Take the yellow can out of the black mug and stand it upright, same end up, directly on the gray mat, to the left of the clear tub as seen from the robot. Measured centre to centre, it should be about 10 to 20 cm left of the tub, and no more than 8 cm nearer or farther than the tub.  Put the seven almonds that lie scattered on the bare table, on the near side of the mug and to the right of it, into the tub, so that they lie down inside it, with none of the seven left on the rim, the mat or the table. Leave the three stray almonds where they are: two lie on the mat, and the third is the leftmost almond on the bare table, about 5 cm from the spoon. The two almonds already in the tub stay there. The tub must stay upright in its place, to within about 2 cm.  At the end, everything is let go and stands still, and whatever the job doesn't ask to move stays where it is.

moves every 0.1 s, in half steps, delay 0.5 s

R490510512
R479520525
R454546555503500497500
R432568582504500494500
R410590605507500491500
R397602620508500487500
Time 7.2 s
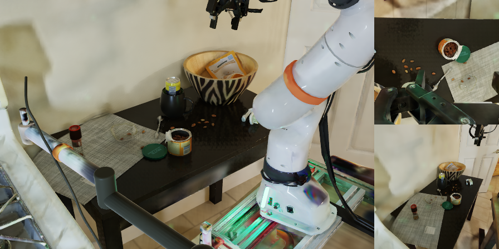C531 R527605564481597484422476442088e587540468

R390602631511502483500
R388600636512502481500
R387598639512504481500
R389598640512504481500
R392600641511504483500
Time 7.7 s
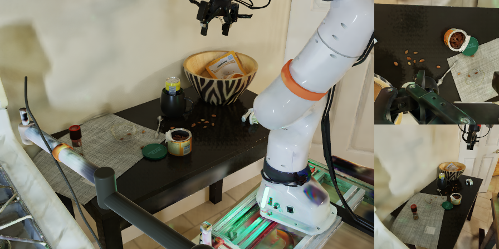C531 R518616576485598489422481441088e579538477

R392602641510504486500
R402606629507502489500
R408608616504502494500
R425602593
R440592575
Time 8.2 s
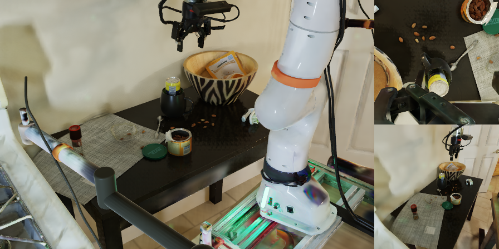C531 R499636598495600497420494440088e558539498

R458568554
R469548539
R477522525
R483504519
R486494514
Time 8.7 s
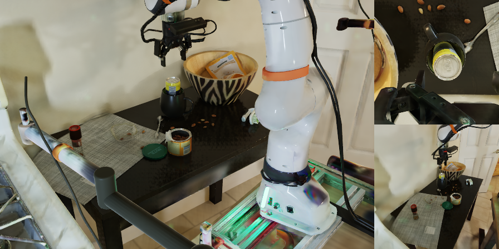C531 R485658616502600500420501440088e539549516

R487492511500502506500
R489494510
R490496508
R492496507
R494500506
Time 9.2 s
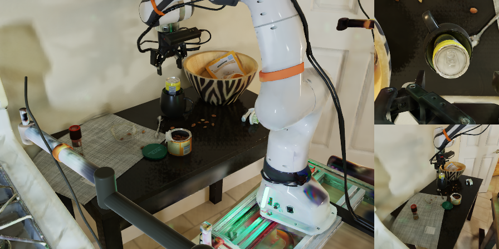C531 R484663619502600500420502441088e535553521

R497502503
hold
hold
hold
hold
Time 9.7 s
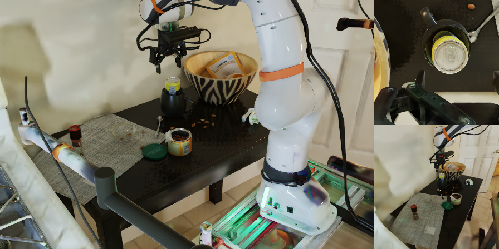C531 R482662620500600500419500442088e535553521

hold
hold
R509508495
R519520489
R526546484
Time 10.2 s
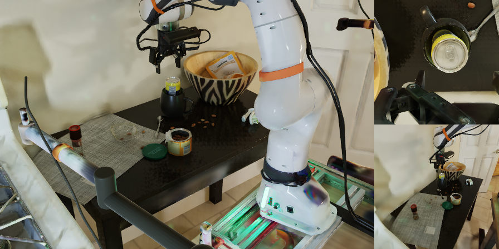C531 R482663620500600500419500441088e535554522

R530570478
R525576480
R515574484
R508554487
R505536490
R503518490
R504506492
R504502492
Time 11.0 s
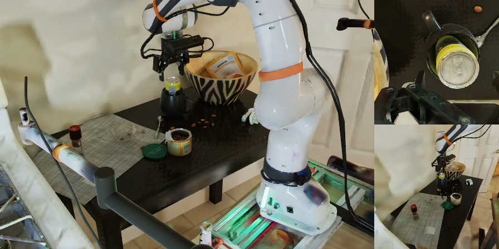C531 R486673619500600500419500441088e534555523

R504500492
R505500490
R505500490
R505500490
R504498492
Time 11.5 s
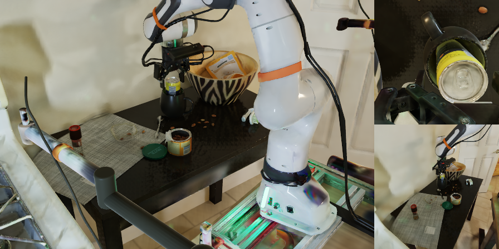C531 R486678618500600500419500441088e533556524

R502496493
R502494495
R502494495
R501494496
R501496497
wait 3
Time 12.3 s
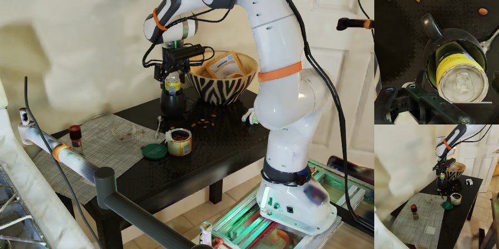C531 R486678618500600500419500441088e533556524

hold
hold
R499500503500498500460
R499502503500498500460
R499500503500500500460
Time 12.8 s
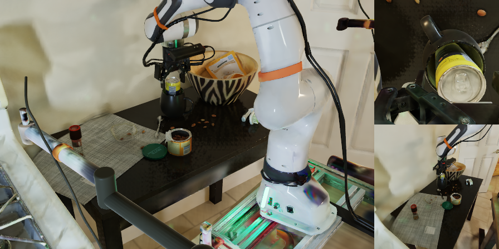C531 R486678617499600500419499441088e533555524

R499500503500500500460
R499500503500500500460
R499500503500500500460
R499500503500500500460
R499500503500500500460
hold
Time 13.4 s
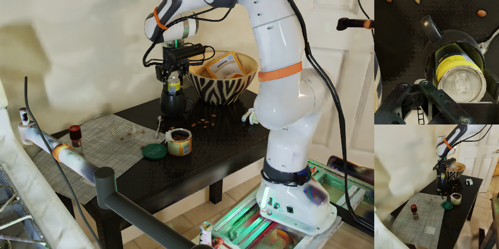C531 R486678617499600500419499441058e533555524

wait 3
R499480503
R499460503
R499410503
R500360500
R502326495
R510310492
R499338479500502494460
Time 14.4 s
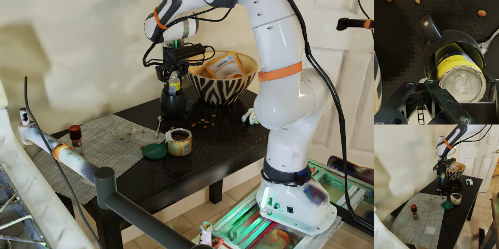C531 R486677618499600500419499441058e534554523

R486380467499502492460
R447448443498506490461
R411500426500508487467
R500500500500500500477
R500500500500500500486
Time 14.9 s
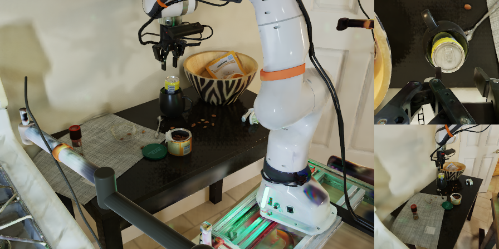C531 R483651618495600500420496439039e538550518

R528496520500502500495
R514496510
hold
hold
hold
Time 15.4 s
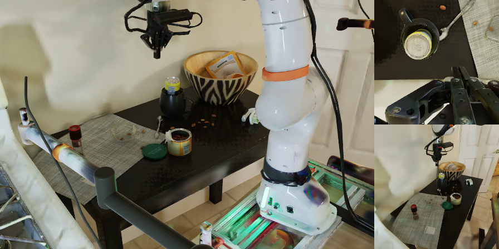C531 R474643612494600499421495439000e540547514

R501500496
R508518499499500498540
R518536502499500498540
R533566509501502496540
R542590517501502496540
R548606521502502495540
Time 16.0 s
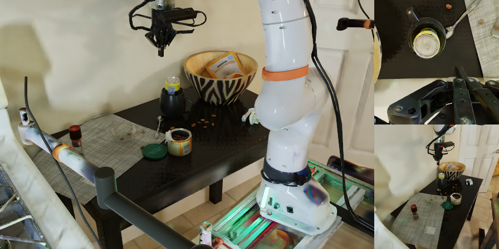C531 R476643613494600499420495440000e540547515

R551610522502502493540
R543612519502502493540
R535612515502500493540
R521606511502500495534
R513600508501500496526
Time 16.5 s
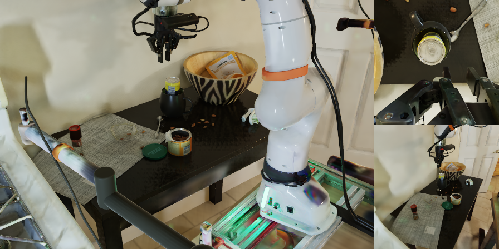C531 R480652614496600499420496440037e539549516

R509578507501500497517
R506558506502500499509
R504534505
R503518503
R503508501
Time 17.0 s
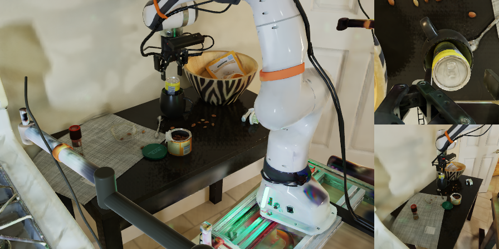C531 R486671616500600499419499441079e535553521

R503506501
R504506501
R504506499
R504504499
hold
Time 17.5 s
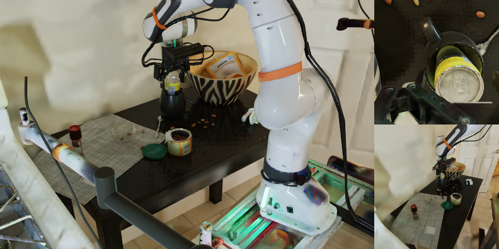C531 R486677617501600499419500441088e533556524

hold
hold
hold
hold
hold
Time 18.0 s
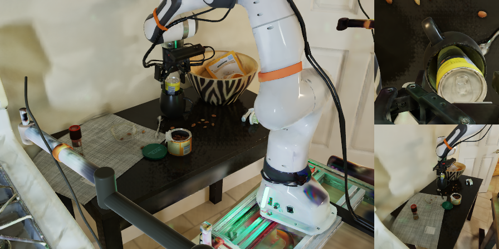C531 R487678617501600500419500441088e533556524

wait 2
R500498500500500500460
R500498500500500500460
R500498500500500500460
R500498500500500500460
R500498500500500500460
R500498500500500500460
R500498500500500500460
R500498500500500500460
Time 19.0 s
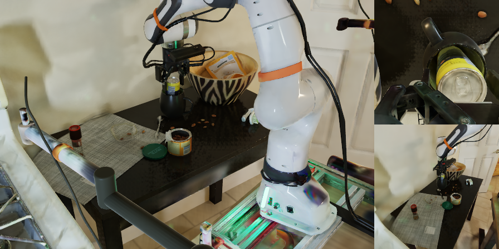C531 R487678617500600500419500441067e533556524

hold
hold
hold
hold
R498478501
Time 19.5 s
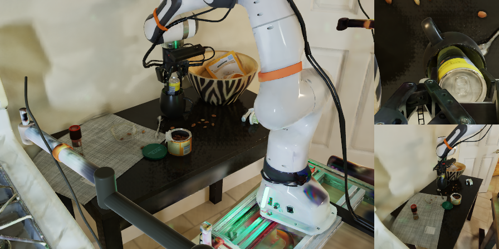C531 R487678617500600500419500441057e534555523

R498456501
R498406501
R499360498
R501328497
R508316497
R493344488
R477378478502504493490
R439440454501506491490
R404488435501508491490
R373526418501512491490
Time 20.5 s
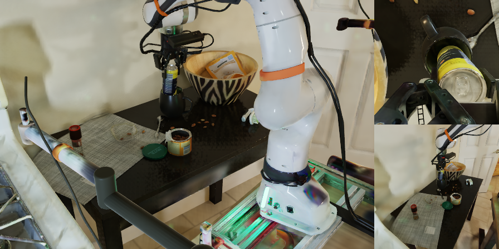C531 R484659617497600499420497440058e537551519

R359546411501516491490
R354556413503520490490
R352560420505522492490
R349558425507522491490
R347556430508522493490
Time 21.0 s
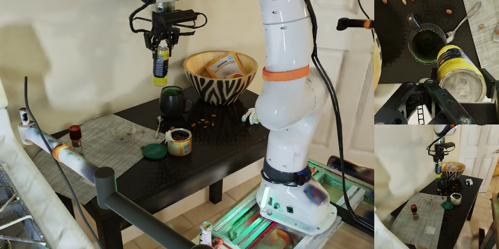C531 R472645607496600498419495441057e539547513

R343554431508518493490
R341554432508516493490
R349558436508512493490
R357562439509510495490
R393572452509506495490
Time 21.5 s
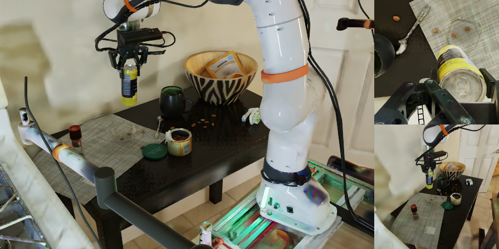C531 R444655586497600496414496450057e528551511

R422578462509506495490
R455574480509504495490
R473566491509504495490
R484550502509504495490
R489538504509504497490
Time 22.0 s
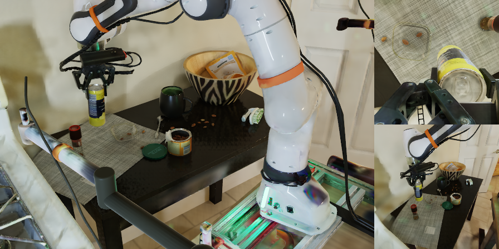C531 R418666568498600496411496454057e516560510

R489526506508504497490
R491520505508504497490
R493514505508504497490
R493512505508504497490
R493510505507504495490
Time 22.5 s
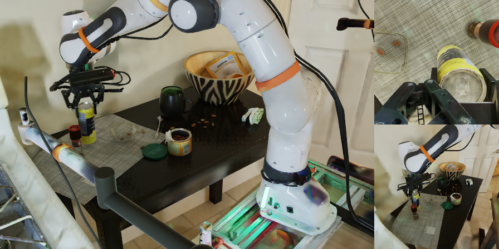C531 R413678563499600496411497455057e509566510

R495508504507502495490
R495506504507502495490
R496504506507502495490
R496504506508502497490
R496504506508502497490
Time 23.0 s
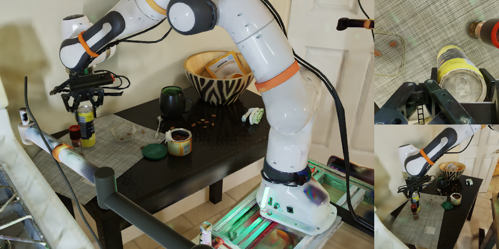C531 R412680563498600496411497455057e508567510

R496504506508502497490
R496504506506502498490
R496504508
R499504509
R499504509
R500504506
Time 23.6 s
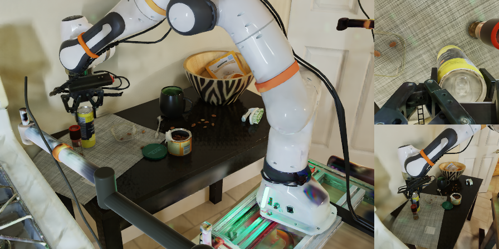C531 R412681562499600498411498455057e508567510

R501504504
R501504502
hold
hold
hold
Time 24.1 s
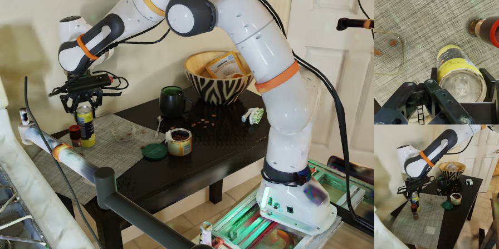C531 R411681563500600500410500456057e508568509

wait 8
R502504499499500498522
R502502499499500498522
R502502499499500498522
R501500497500500500516
R498492494500500500507
R498488494
R498488494
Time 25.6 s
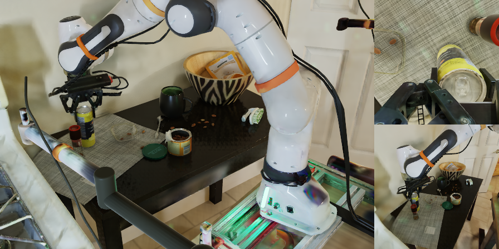C531 R411681564500600500410500456063e507568509

R502490495
R505494496
R507494495
R507494495
R507494495
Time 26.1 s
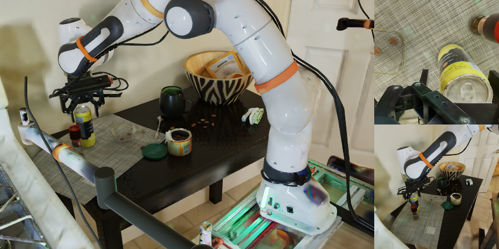C531 R411682564500600500410500456079e507569509

R507476495
R507460495
R509424497
R513394500
R532396507
R553410513500502500500
R598460524499514498500
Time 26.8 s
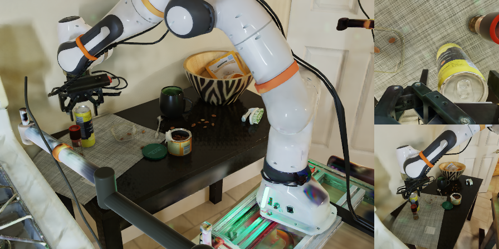C531 R411679564500600500410500456079e508567509

R634506530497524499500
R667540537497546499472
R678554540499562503472
R683556536499580504460
R681552530500590506460
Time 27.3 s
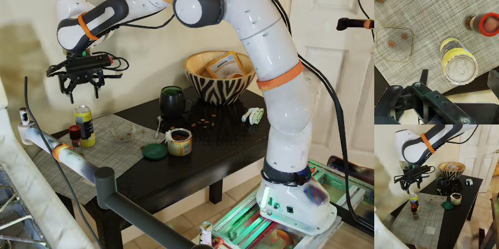C531 R416662566500600501409500458079e515560507

R679548525500600506465
R675546524501606508474
R671546525499606509483
R670546528500604511492
R667548531502594510500
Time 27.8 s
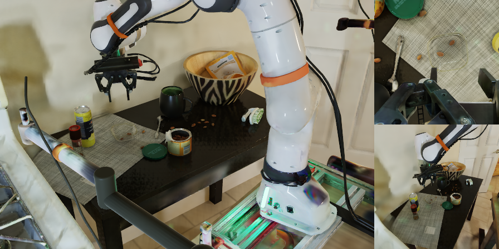C531 R447671577504600501400504496049e526551506

R665548534502586510500
R662548535501566508500
R659548538501550508500
R634560535503530508500
R608572529503516508500
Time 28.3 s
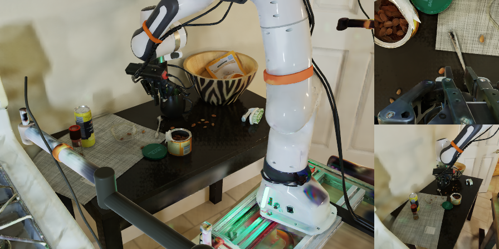C531 R482680585504600500419503558023e536546507

R565582521502504506500
R537590519
R510584516
R497574514
R493558515
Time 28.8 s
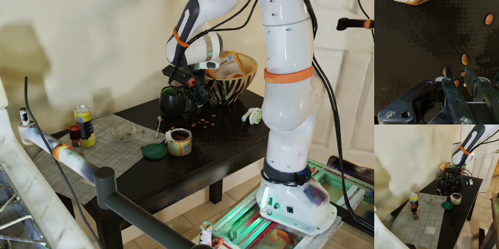C531 R513691591501600499442502581023e540546512

R492544520
R493534522
R494528524
R493524522
R493522522
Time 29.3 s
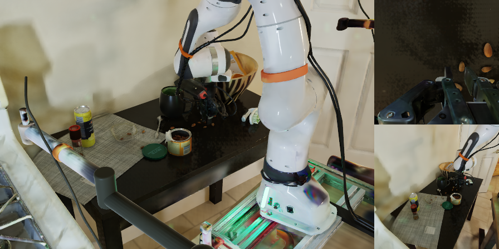C531 R517702591502600499442502581023e536550517

R494522519
R494522519
R494522519
R494522519
R494518519
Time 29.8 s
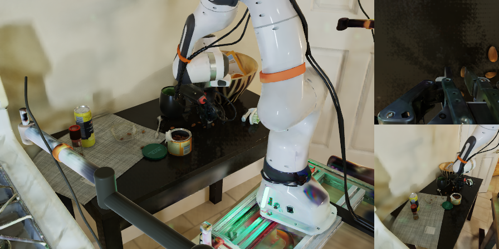C531 R517705591502600499442502581023e534552519

R493516517
R493514517
R493514517
R495514517
R498512511
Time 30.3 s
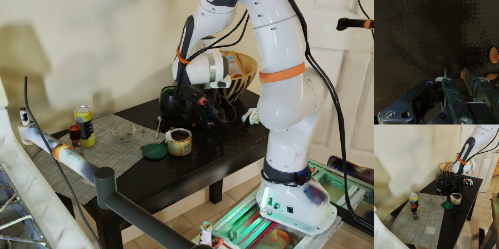C531 R517707591502600499442502581023e534553520

R498508507
R500500500
R500500500
hold
hold
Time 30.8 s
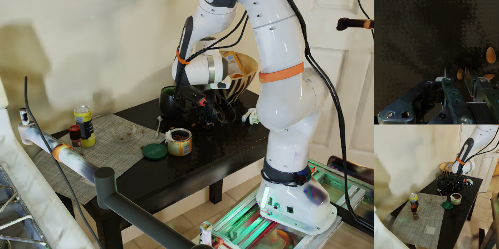C531 R516708593500600500441500581023e533554521

R501500497500500500477
R501500497500500500477
R501500497500500500479
R501500497500500500488
R501500497500500500494
R501500497500500500494
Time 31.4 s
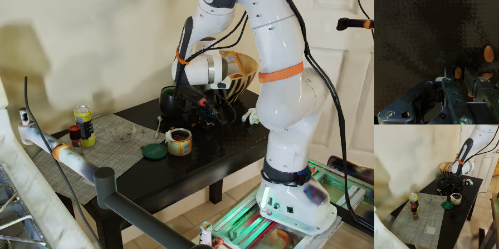C531 R516708594500600500441500581016e533554522

R501500497500500500494
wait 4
R501482497
R501462497
R492426495
R485390493
R455384480497494499494
R428390466496490499494
R389420453496472499494
R363446450497458499494
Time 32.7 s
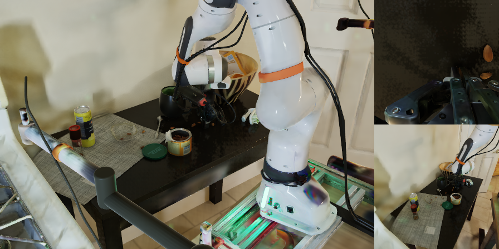C531 R516707595500600501440499580006e534553520

R342466451499438496494
R330476453500422494494
R327480458500414494494
R328484466500412494494
R335488474501420491494
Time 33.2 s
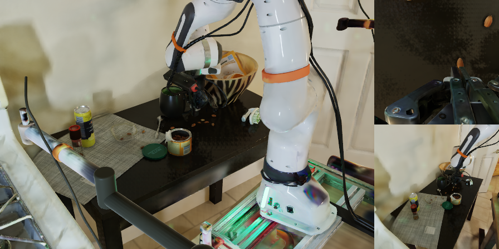C531 R501692591498600501431498572006e536548512

R339490479501430491494
R359502485501450491494
R375512490501466491494
R413540500503482490494
R439564507503490490494
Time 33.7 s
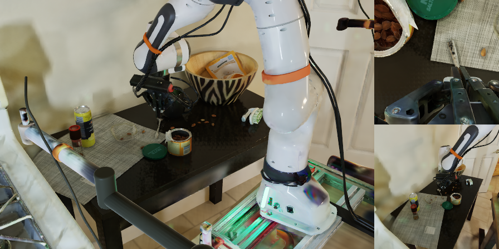C531 R467688579496600500404496529006e529550509

R471574513503496490494
R485574518504498492494
R492556520505500496494
R492536518
R490514514
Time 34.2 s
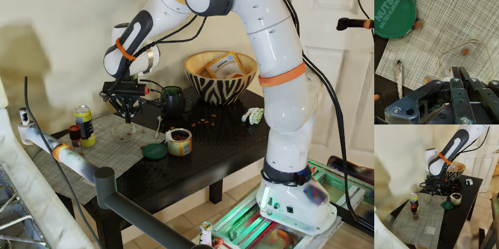C531 R445692574497600498400497508006e519558511

R490498512
R489490510
R491488510
R495490508
R499494504
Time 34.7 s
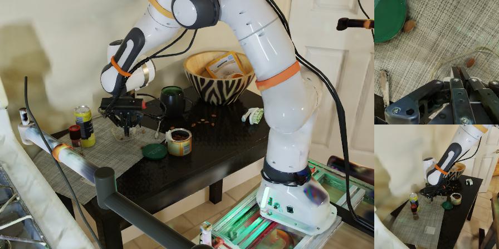C531 R444705574500600499400500507006e513564514

R503498503
R504500501
R506500500
R504500501
R504500501
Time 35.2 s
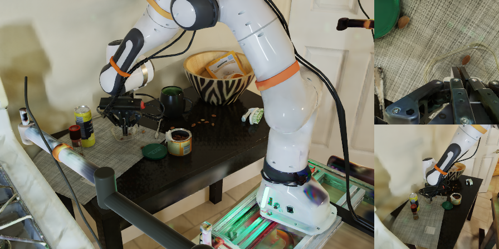C531 R442704576498600500400498506006e512565514

R504500501
R503500503
R503498503
hold
hold
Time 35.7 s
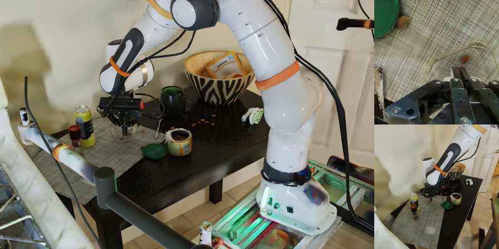C531 R443704575499600500400499507006e512565514

hold
hold
hold
R499500498500500500514
R499500498500500500511
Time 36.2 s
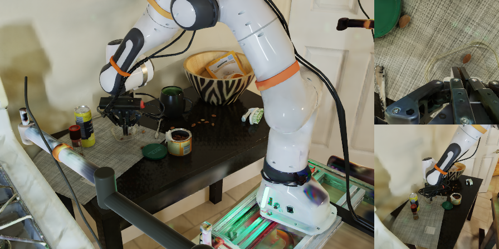C531 R443704576500600500400500507006e512565514

R499500498500500500510
hold
hold
hold
hold
hold
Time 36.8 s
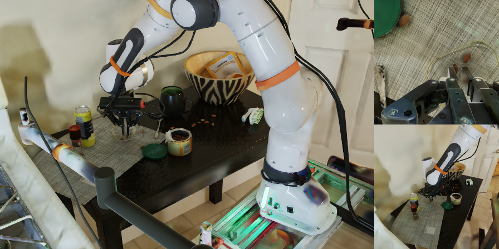C531 R443704576500600500400500507018e512565514

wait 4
R502480499
R502462499
R524434506
R546410511
R595420523504504499505
R637440527508508499505
R674466528516514496512
R692482531523520498508
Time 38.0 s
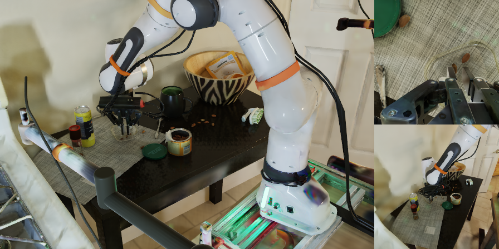C531 R443701576500600500400500507016e514563513

R696490529527524499506
R691490522528526501500
R676494517524522502500
R663498515520520503500
R626524514515512505500
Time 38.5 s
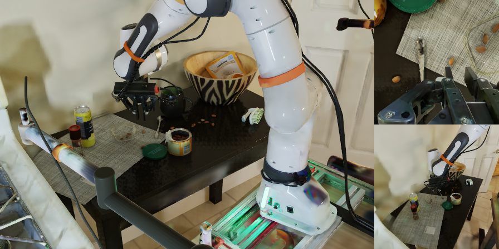C531 R464692586504600507401503514030e523555511

R594546513508506505500
R553560511505502507500
R528568513
R509562514
R500556513
